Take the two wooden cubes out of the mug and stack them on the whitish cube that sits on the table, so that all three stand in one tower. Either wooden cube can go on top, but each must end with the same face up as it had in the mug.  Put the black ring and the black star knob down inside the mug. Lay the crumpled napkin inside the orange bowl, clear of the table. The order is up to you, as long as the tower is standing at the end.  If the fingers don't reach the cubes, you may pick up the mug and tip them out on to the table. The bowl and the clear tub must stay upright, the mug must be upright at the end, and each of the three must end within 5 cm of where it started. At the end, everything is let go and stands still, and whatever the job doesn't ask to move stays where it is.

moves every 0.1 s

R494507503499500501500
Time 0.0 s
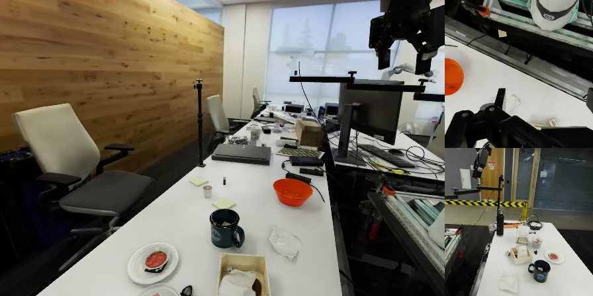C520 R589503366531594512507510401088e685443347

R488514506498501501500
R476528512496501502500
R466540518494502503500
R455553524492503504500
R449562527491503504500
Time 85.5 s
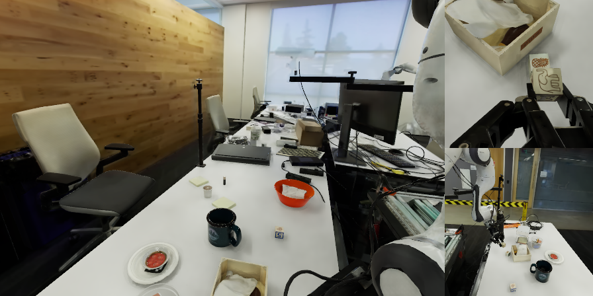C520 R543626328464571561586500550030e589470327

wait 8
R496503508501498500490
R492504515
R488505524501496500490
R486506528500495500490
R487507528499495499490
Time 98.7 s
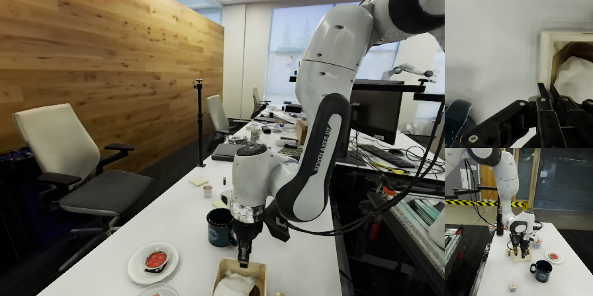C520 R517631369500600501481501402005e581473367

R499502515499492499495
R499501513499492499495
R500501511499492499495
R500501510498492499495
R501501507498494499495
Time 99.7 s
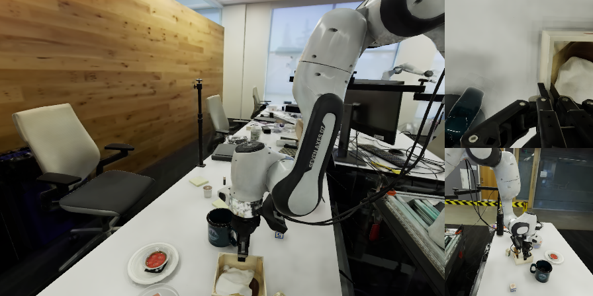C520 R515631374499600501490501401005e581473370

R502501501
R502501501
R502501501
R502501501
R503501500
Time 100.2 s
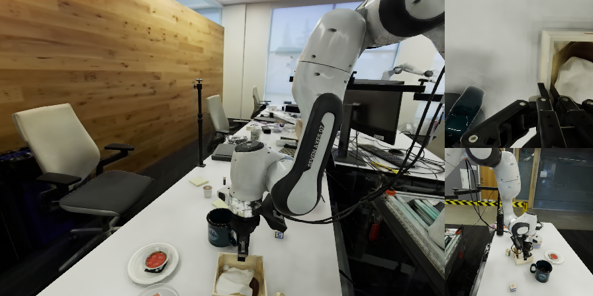C520 R515631374499600501491501400005e581473370

R503501500
R503501500
R503501500
R503501500
R503501500499500499523
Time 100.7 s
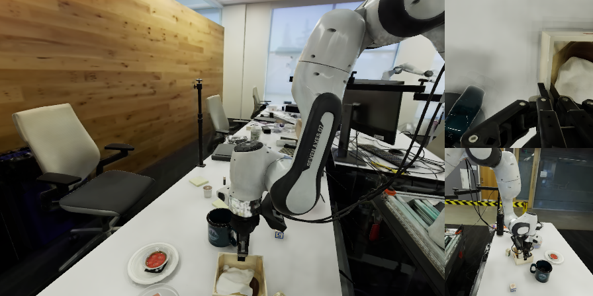C520 R515631374499600500492500400005e581474371

R503501500499500499523
R502501500500500499522
R500498499500500500513
R497494498
R497492498
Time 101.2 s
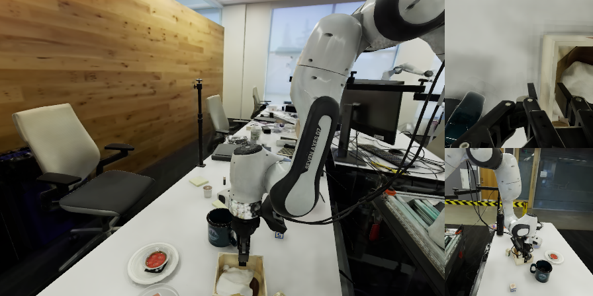C520 R516634374501600500492500400028e581475372

R499492498
R501493499
R502494500
R503495500
R504496499
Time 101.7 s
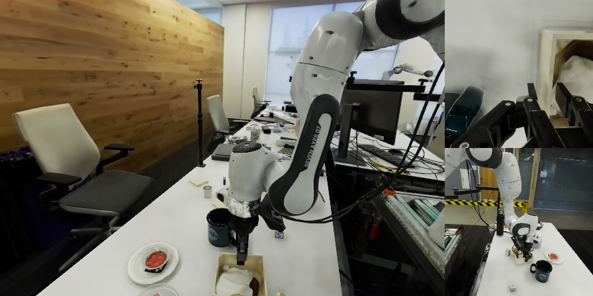C520 R515632374500600500492500400028e581474372

R504498499
R504490499
R503482499
R504465501500499500500
R505451503500497501500
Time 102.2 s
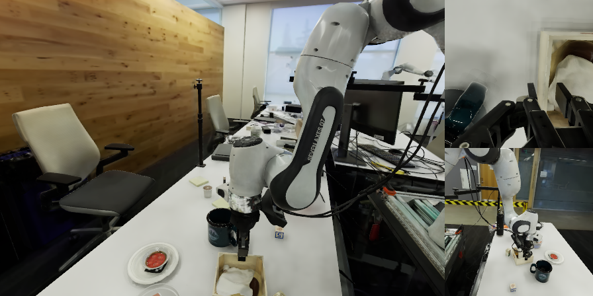C520 R515627374500600501493501400028e584470372

R516456513499488503509
R527466524498479506509
R537479533498472508514
R539488537497469510507
R537494536496468512511
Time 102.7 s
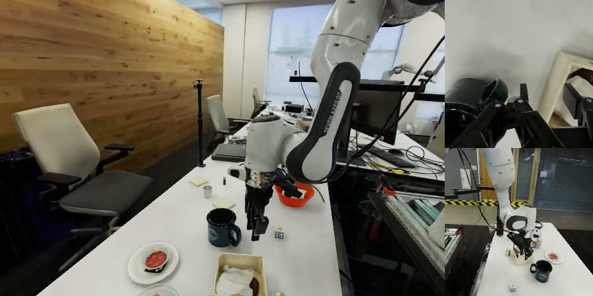C520 R525617384495600498521499402045e595460380

R533495532495467513506
R528497530494467514509
R525499529493468514500
R521502529492468514506
R517506529490469515500
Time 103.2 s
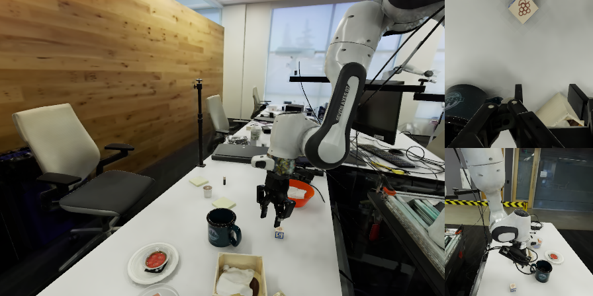C520 R540616396489598486560496420056e611460400

R514509528489469515506
R513510528488469515500
R510511529487469515506
R506511531487470515500
R500517532487473515500
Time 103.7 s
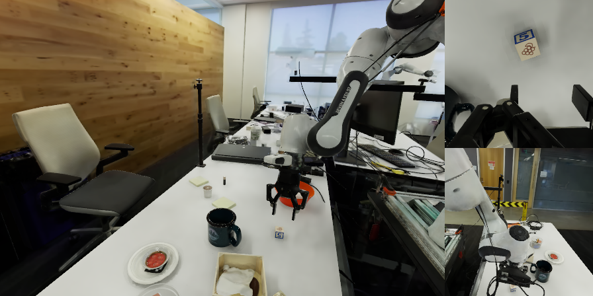C520 R554619406489594467588493452063e633471421

R495524532486475515500
R490534527486478513500
R487542523486481512500
R482543511490488510500
R479543501493494508500
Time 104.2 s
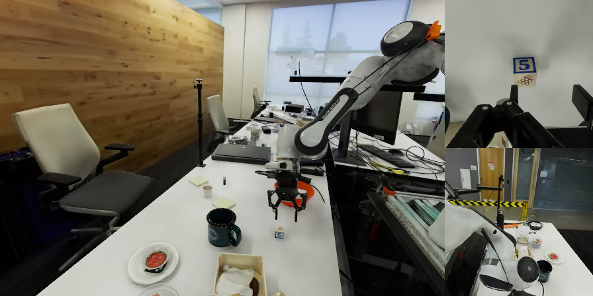C520 R558630412492586450598496478063e644488433

R481539496497498506500
R483534495499500504500
R484525501501501504500
R487520505502502503500
R489520505501502503500
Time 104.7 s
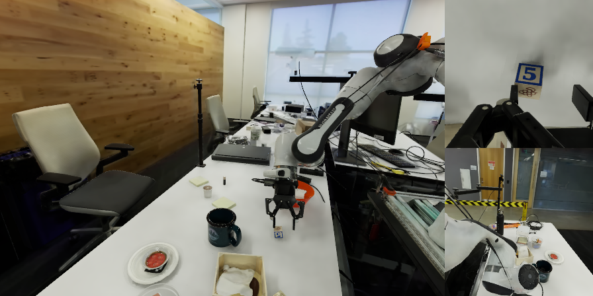C520 R556635409492585447598498481063e643495435

R490520505501502503500
R491519505501503503500e492515503
R491519505501503503500
R491519505501503502500
R492519505501503502500
R492519506501503502500
R492519506501503502500
R493519506501503502500
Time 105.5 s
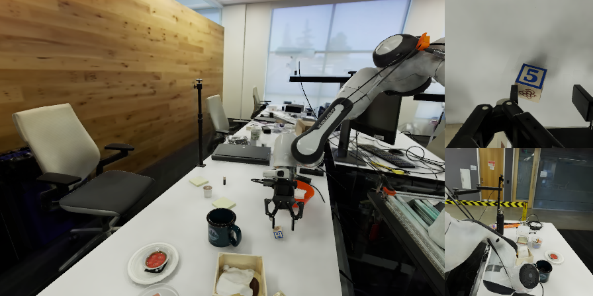C520 R555635408492585448598498482063e642496435

R493518507501503502500
R492517507501503503500
R488511507501503504500
R488504506500502503500
R491499504
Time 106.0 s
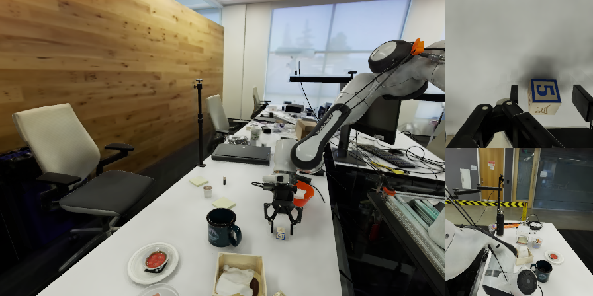C520 R554641409490585448598499479063e641499436

R495497503
R497495501
R499495499
R500496498
R501497498
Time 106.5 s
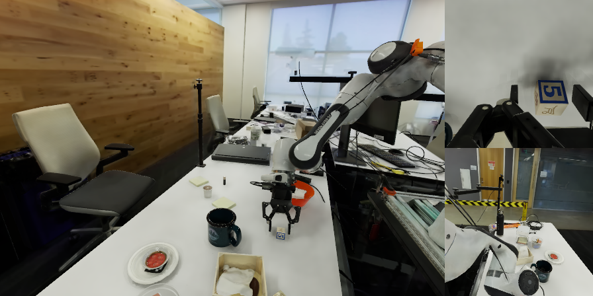C520 R553640410489585448598500479063e640500436

R502497499
R503498499
R503498499
R503498499
R503498499
R503498499
R503498499
R503498499
R503498500
R503498501
R502499501
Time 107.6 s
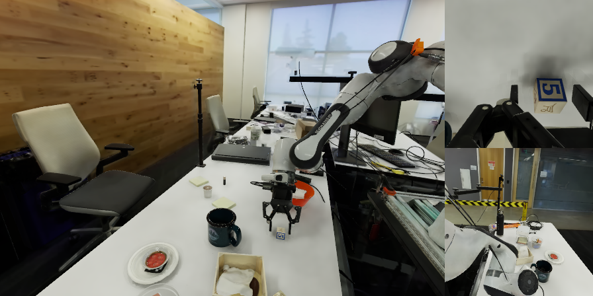C520 R553640410489585448598500479063e641500436

hold
hold
hold
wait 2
R500500500500500500460
R500500500501500500460
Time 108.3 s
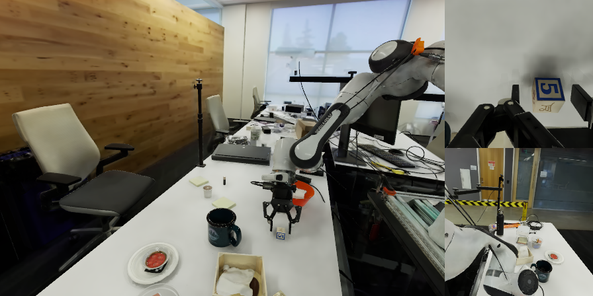C520 R553640410489585448598500479056e641499435

R500500500501500500460
R499500500501500500460
R499500500500500500460
R499501500500500500468
R499501500500500500470
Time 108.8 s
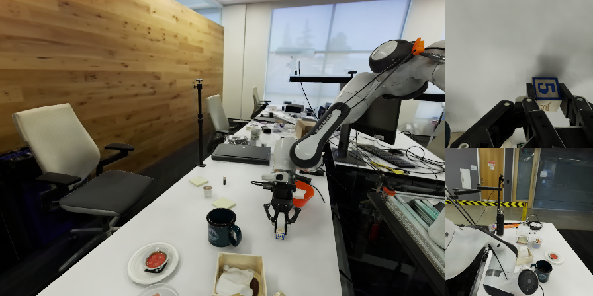C520 R553639410489585448598500479030e641499435

R499501500500500500470
R499501500500500500470
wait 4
R499491501
R499481501
R498477505508499499490
R499474509515498497490
R499481515525497494490
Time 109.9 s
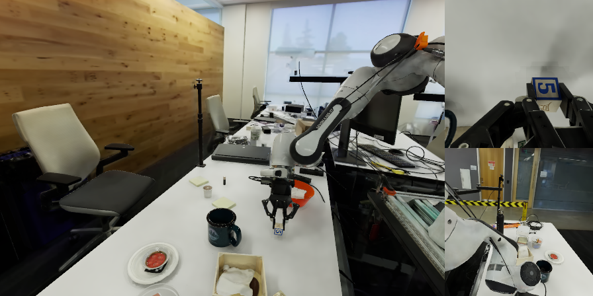C520 R551635411490588453598501482030e637493433

R497489520534496493490
R496495523539495492490
R494496524541495493490
R492493526541495495490
R491492527541495496490
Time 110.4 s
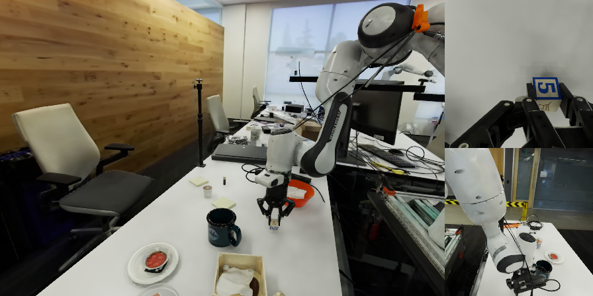C520 R549635419501600499600499491030e611477416

R491492526540495498490
R490494525538496499490
R489499524537496500490
R492504526537496499490e455512445
R494507528538495500490e459520452
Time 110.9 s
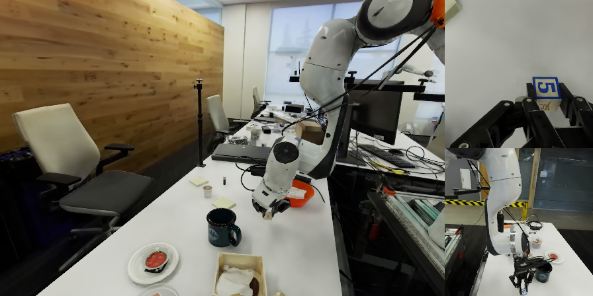C520 R544631427501588548600499499030e590472390

R494509527538495500490
R494513525536495501490
R495516523533495501490
R497522520526495501490
R499526517520496501490
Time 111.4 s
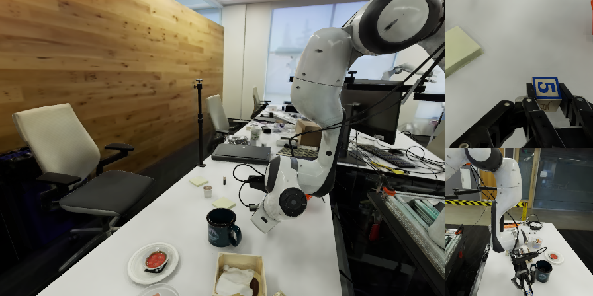C520 R540630434496559580600500505030e579479375

R502530514512498500490
R504531511506499500490
R505527509
R506522508
R506518506
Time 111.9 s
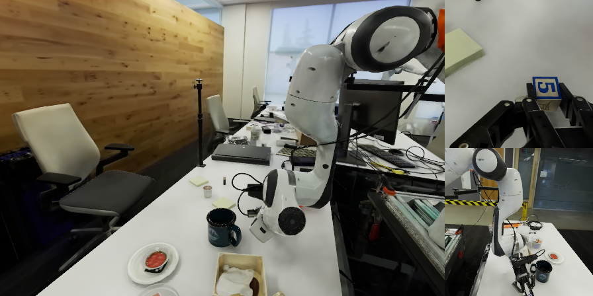C520 R539634436495553585600499506030e575486373

R507516505
R507515503
R505511502
R503506501500500500538
R500502501500500500538
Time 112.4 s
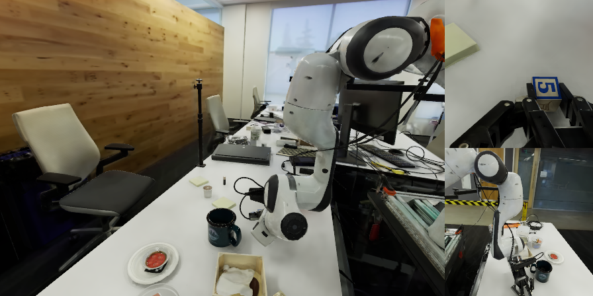C520 R541638437495552585600499507030e574490373

R500500500499500500538
R500500499499500500531
R501499499499500500522
R500499499499500500513
hold
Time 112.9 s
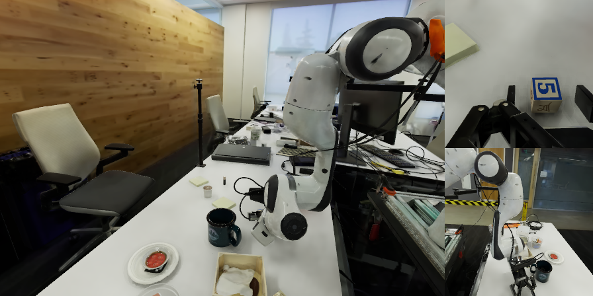C520 R541638437495552585600500507069e574490374

R500499498
R500499498
R500499498
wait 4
R501498497496500500500
R501497494492500500500
R502495491485500499500
R504492490479500498500
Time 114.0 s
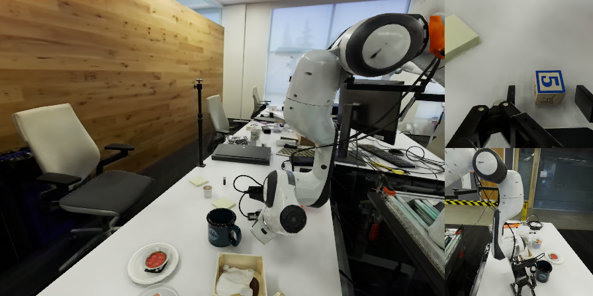C520 R540639435494561579600501506069e576487376

R505489493474500497500
R505487497471499497500
R506486500470499497500
R506488501469499496500
R506490500469499496500
